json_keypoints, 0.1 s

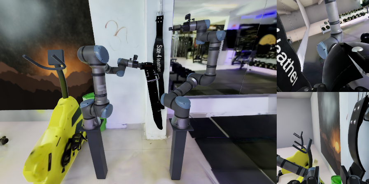R 382 -332 1433, 21 98 -5, 98 -22 -5, 39. L 379 -135 1088, -4 -98 -21, -95 10 -30, 13. Camera -843 -76 1275, 93 5 -35, 4 -100 -4
{"right": {"points": [356.4, -449.4, 1439.1, 353.2, -325.9, 1434.8, 411.0, -338.8, 1432.0]}, "left": {"points": [383.1, -18.0, 1113.4, 363.3, -133.5, 1083.1, 394.2, -136.8, 1092.7]}}

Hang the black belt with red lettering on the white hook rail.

{"right": {"points": [303.6, -441.3, 1352.3, 282.3, -320.4, 1337.0, 341.2, -326.0, 1328.0]}, "left": {"points": [382.9, -17.8, 1113.6, 369.1, -134.0, 1085.0, 388.4, -136.0, 1091.1]}}
